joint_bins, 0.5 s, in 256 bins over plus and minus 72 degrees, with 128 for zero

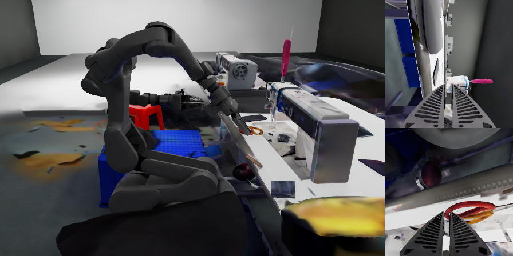R joints 39 -31 -132 -120 -21 -15 60, 618 -94 34, 64 -10 -76, 15 99 0, 12. L joints 156 12 -10 -153 -104 1 -8, 383 234 72, 99 -12 0, 0 0 100, 15. Camera 518 -1419 529, -11 93 -34, 99 11 0

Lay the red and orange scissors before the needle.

127 131 125 128 128 125 126 0 128 128 128 128 128 128 128 30
